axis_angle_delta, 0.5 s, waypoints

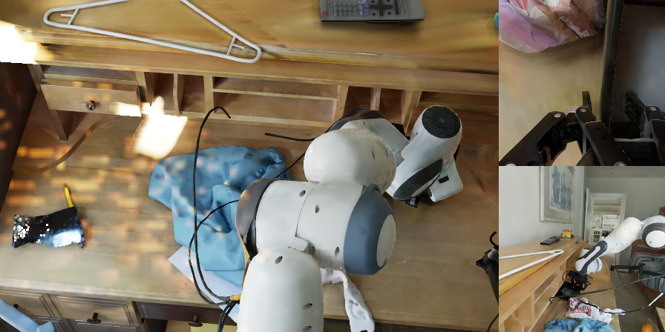R 688 -164 38, 19 -2 -98, 98 -11 19, 35. Camera -188 -26 1352, 54 14 -83, 26 -97 0

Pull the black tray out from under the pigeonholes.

position: 0.2 0.0 0.0; rotation: 0.13 -0.60 0.79 0.3; gripper: 3.4
